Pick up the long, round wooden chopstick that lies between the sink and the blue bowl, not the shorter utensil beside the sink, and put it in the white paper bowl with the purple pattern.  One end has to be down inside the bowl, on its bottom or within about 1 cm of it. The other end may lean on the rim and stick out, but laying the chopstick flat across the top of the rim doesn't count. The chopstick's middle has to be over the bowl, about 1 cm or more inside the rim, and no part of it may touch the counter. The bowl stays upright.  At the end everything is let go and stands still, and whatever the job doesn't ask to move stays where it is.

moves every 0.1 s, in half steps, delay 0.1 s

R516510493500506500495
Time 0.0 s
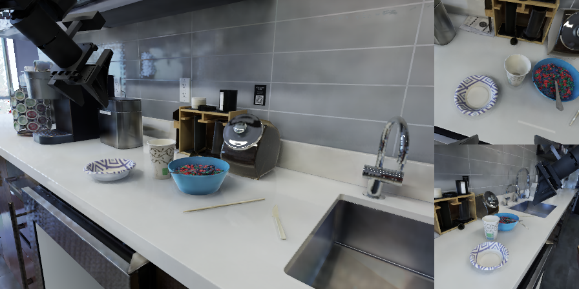C514 R430518399531565570592499461074

R530520487498510502495
R561542474498522502486
R583566465494530504491
R601588461492536506479
R609594462494538506492
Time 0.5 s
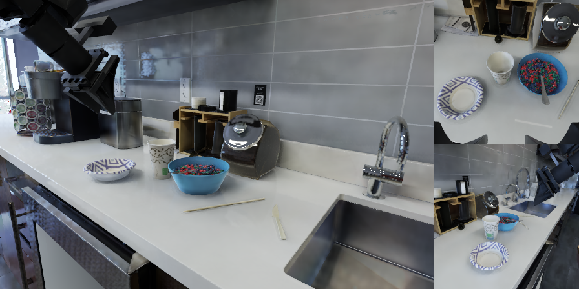C514 R442525393540566563585499447052

R611598466496538506480
R609596468498538504500
R607598474500536504492
R609608478498536504508
R603618482496534506500
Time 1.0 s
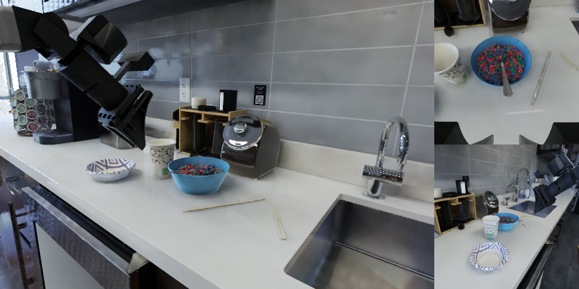C514 R464542385553569550569500427031

R596622485496532506500
R574600489498526504500
R558580494500520502500
R536550499500512500500
R520534501500508500500
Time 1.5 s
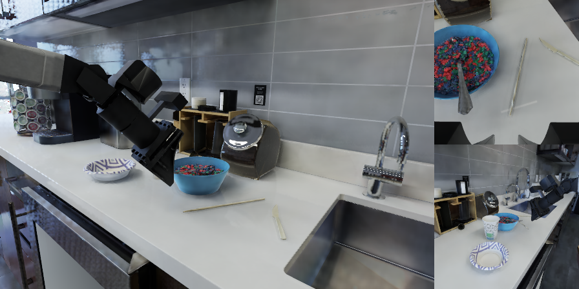C514 R477558382559570540557500418031

R508528498498506504500
R502532496496504506500
R498534494496504508500
R498534494494502508500
R498534492494502508500
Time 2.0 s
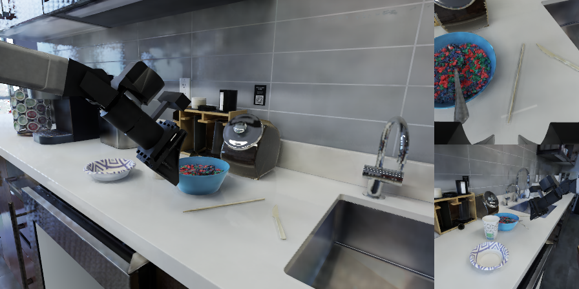C514 R479558383560569541556500417031

R498526492496502506500
R498514494
hold
R500496502
R500496502
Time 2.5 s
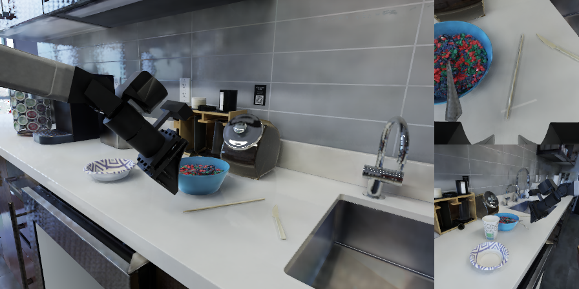C514 R478562382558572538555500416031

R500496502
R500496502
R500496502
hold
R500496502
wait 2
R512498506
R524500511
R553506524506502500500
R581508535508502500500
R602508545512504500500
R610508550514502498500
R598510551516500497500
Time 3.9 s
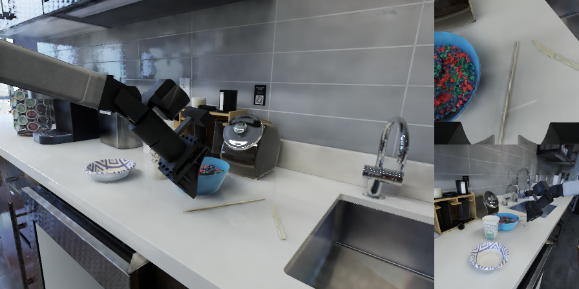C514 R493566387559572537552502414031

R586512547514500498500
R557514534512498500500
R535514525510498500500
R517516515506498500500
R510518512
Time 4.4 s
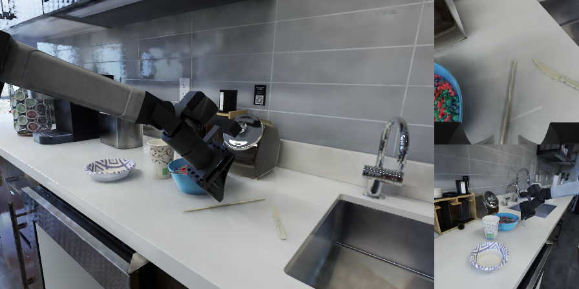C514 R504570392560569540551506414031

R506528510
R502538506
R498548504
R496550502
R498540502
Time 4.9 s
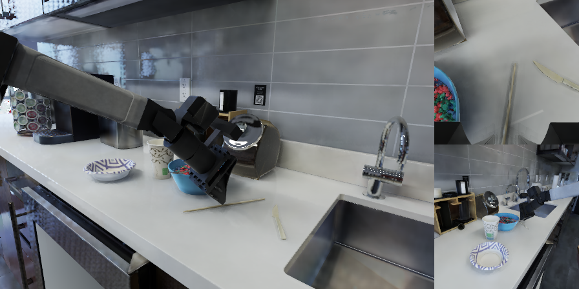C514 R505573392561568541551506414031

R498528504
R500518504
R498516504
R496516502
R496518502
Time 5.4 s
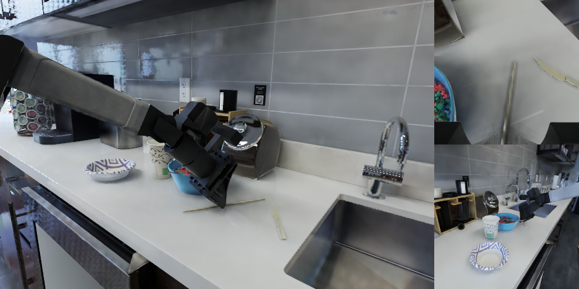C514 R505575393561567541551506414031

R496518500
R496516500
R496510498
R496508498
R496508498
R496508498
R496508498
R496506498
R496506498
R496506498
R496506498
R496508498
R496506498
R496506498500500502488
R496506498500500502488
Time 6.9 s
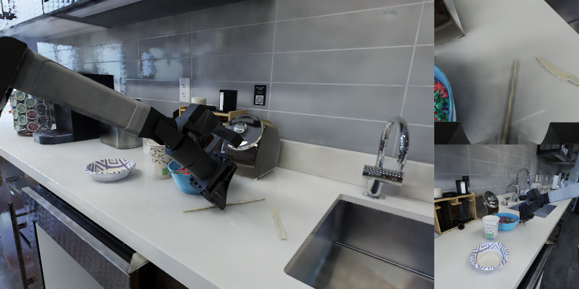C514 R505576393561568542551507414025

R494504500500498502486
R490504506
R494504500496500502494
R490504504498498502506
R494504500
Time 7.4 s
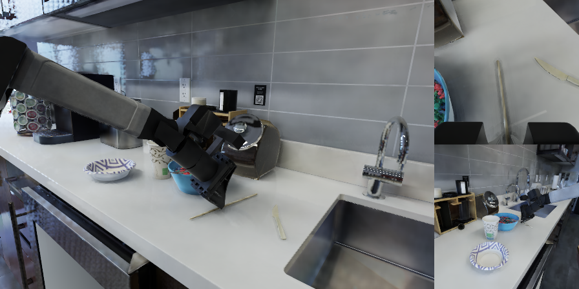C514 R505576392560567543551509415011

R494504498
R494504498
R494504500
R494504498
R494504498496500502489
R494504498496500502489
R494504500
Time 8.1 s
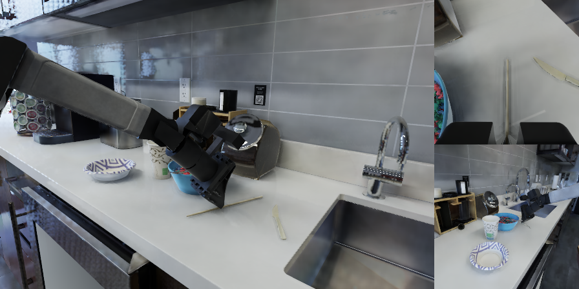C514 R506576392561567542551508414003

R494504500
R494504500
R492488498
R490472496500500500498
R486446494
R484418491502500496498
R483390485506500492498
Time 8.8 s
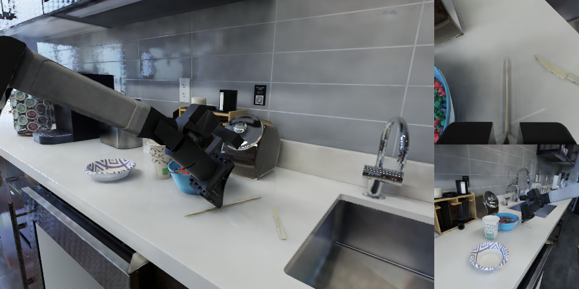C514 R503576392558570541551508414003

R491360482509502484498
R506348486513502478498
R518348491517502473498
R520378493515502475498
R518408495513502482498
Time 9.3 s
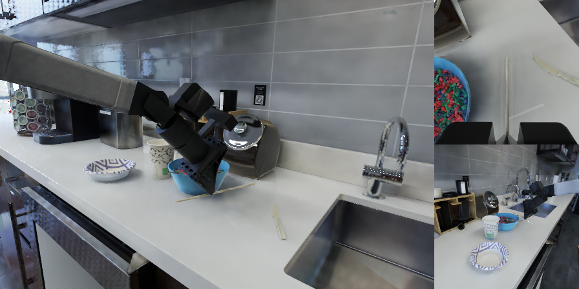C514 R500564390559570541551508414003

R516426497511502484498
R520428499511502484498
R522426501511502482498
R524424501513502480498
R524430501511502482498
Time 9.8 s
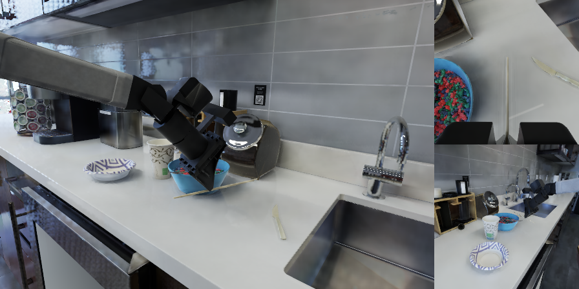C514 R499562389559570541551508414003

R518444499509502484498
R516462503508500488498
R508488504504500494498
R504504504
R500510502
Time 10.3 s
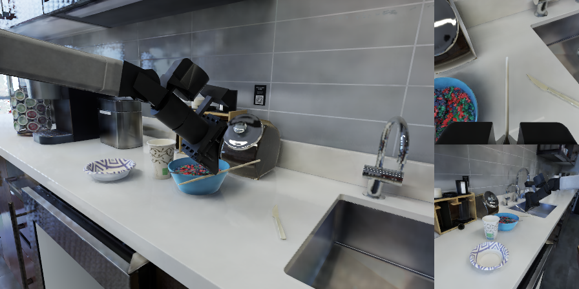C514 R502553389564562544551508414003

R500512500
R500512500
R500512500
R498512500
R498512500
R498512500
R498512500
R498512500
R486498500496500504498
R472482501494500504498
R440456500488498504498
R410426501486494504498
R376404506486486502498
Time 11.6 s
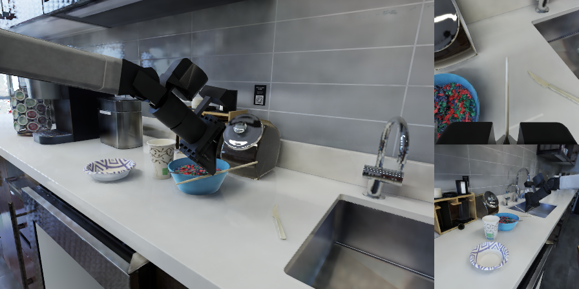C514 R497553390562567542552506415003

R354390503488480500498
R342406501488472498498
R338432502488466500498
R344466501488460502498
R352490501488456502498
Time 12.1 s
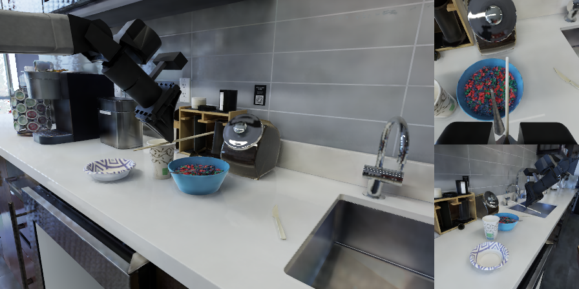C514 R470535397554566553569502428003

R356508501488454504498
R358510505490452504498
R354510511492450504498
R352512513492450504498
R350526513488452504498
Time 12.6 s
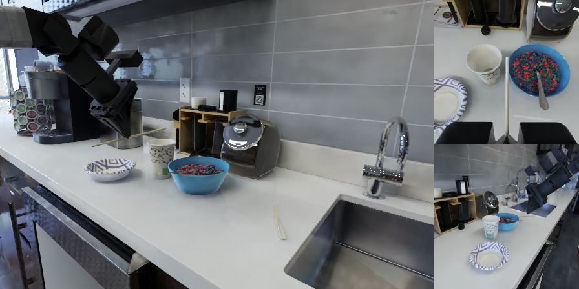C514 R442537401534569564588500453003

R354542513484454507498
R366560509480462507498
R380570504478468507498
R412562499478480505498
R438552500482490505498
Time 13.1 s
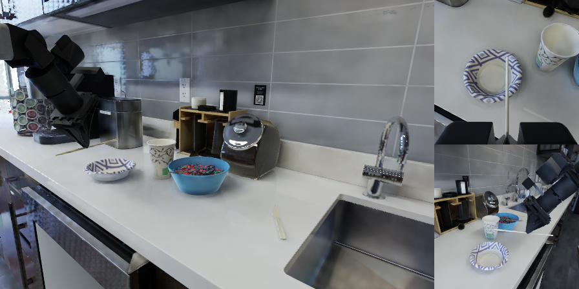C514 R415547406512576564598500481003

R470534497488498502498
R488524492490502502498
R498510492494504500498
R500506494
R500504494
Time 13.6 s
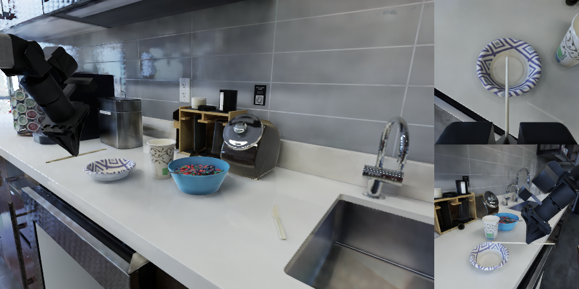C514 R412551407510579561599501483003

R500504494
R498504494
R498504494
R496502494
R498502496
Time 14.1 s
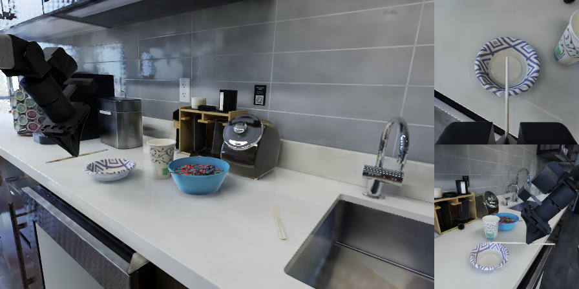C514 R412551406511579560598500481003

hold
hold
hold
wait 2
R503510518496500500498
R505524534492500502498
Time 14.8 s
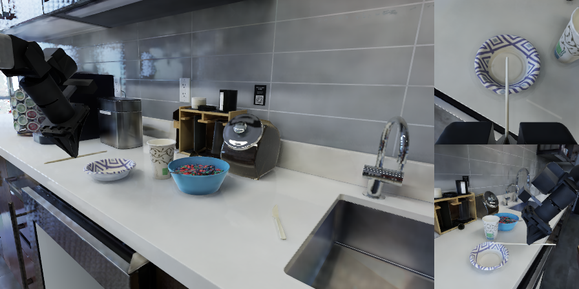C514 R412552406511580558598500481003

R510540558486500502498
R510546570484500503498
R510538566488500502498
R508530556492500502498
R505518536
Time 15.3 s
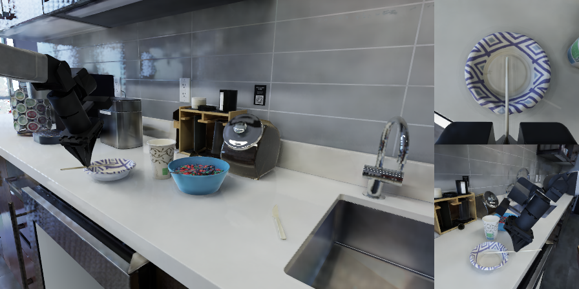C514 R414563417509587548598500481003

R503512526
R503510520
R503512522
R503510522
R503508518
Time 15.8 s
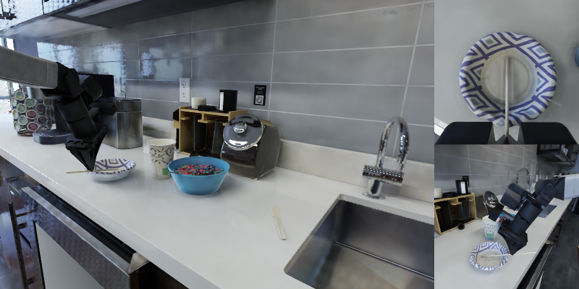C514 R414566420509588547598500481003

R500506512
R500506510
R500506510
R500506508
R500506506
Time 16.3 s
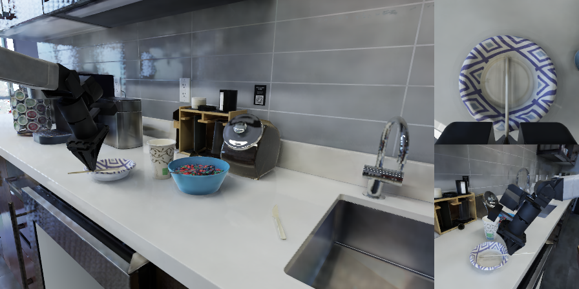C514 R414566421509587548598500481003

R500504504
hold
hold
hold
hold
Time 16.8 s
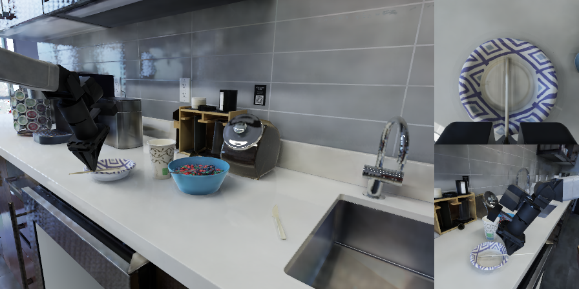C514 R414566421509587549598500481003

hold
R500502498498500500522
R500500498498500500522
R500500498498500500519
hold
hold
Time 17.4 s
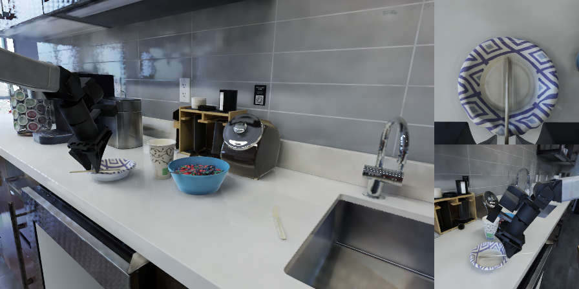C514 R414567421509587548598500481024

hold
hold
R500480496504500500509
R500464496508500498509
R498438488516500497522
R497412480522500495516
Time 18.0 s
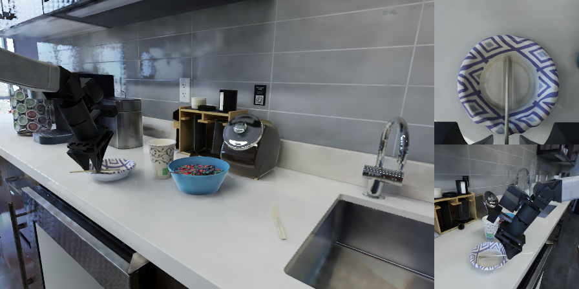C514 R414567421509588547598500481041

R490394454526500495520
R488394430526500495508
R483416409518500497515
R481438401512500498507
R483460417506500498510
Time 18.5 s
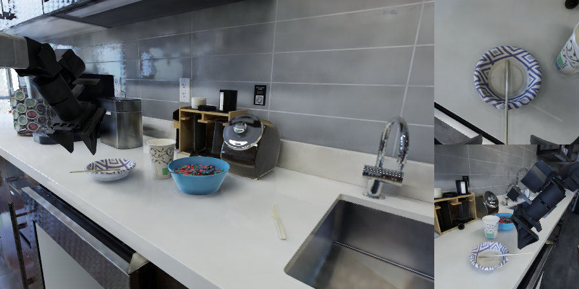C514 R412548410511579561598500481071

R486474432
R493486458
R497498474
R497502482
R498500486
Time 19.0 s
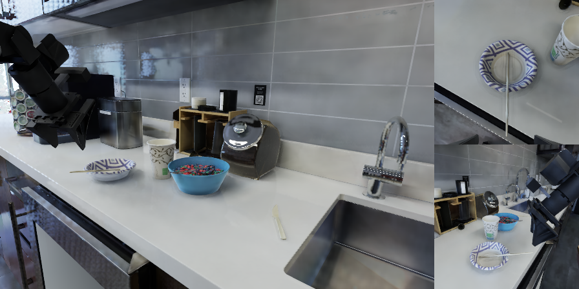C514 R411545403511578561598500482074

R500498488
R500496490
R500496490
R500494494
R500496496
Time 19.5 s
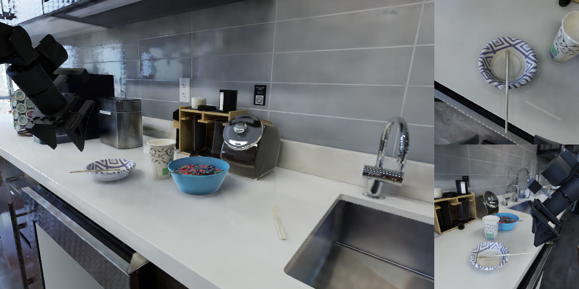C514 R411545401512578561598500481074

hold
hold
hold
hold
hold
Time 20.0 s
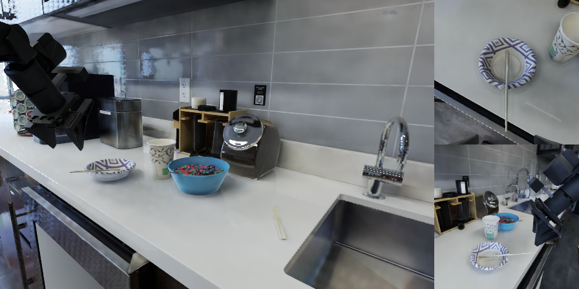C514 R411545401512578561598500481074

hold
hold
hold
hold
hold
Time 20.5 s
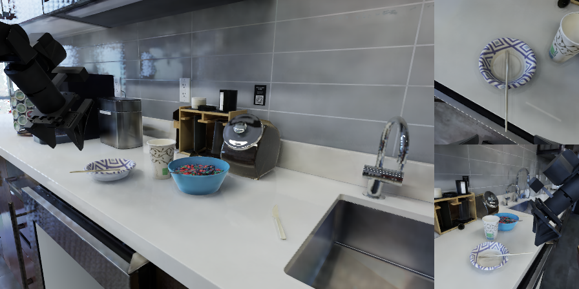C514 R411545401512578561598500481074

hold
hold
hold
hold
hold
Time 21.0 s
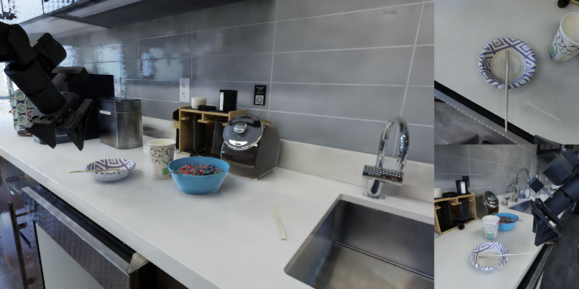C514 R411545401512578561598500481074

done
